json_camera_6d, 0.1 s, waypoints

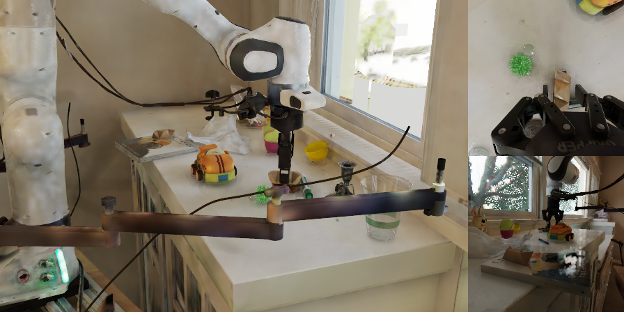R 115 43 1303, -1 94 34, 13 -33 93, 52. Camera 515, 0 -94 -33
{"arm": {"position": [0.115, 0.043, 1.303], "rotation": [-0.992, -0.048, 0.117, 0.126, -0.332, 0.935], "gripper": 0.052}}

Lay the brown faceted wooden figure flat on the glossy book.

{"arm": {"position": [0.115, 0.043, 1.302], "rotation": [-0.992, -0.043, 0.121, 0.128, -0.328, 0.936], "gripper": 0.012}}
